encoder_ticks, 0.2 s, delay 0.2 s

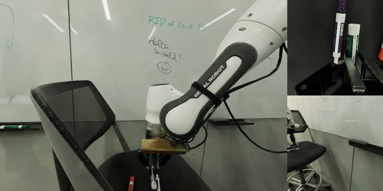R joints 32 28 6 -117 -8 147 62, 476 371 39, 3 0 -100, 32 95 1, 18. Camera 109 568 403, 92 -36 -15, -36 -93 5
2413,2370,2114,716,1959,3720,2755,18

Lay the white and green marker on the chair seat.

2458,2448,2102,779,1987,3717,2819,0
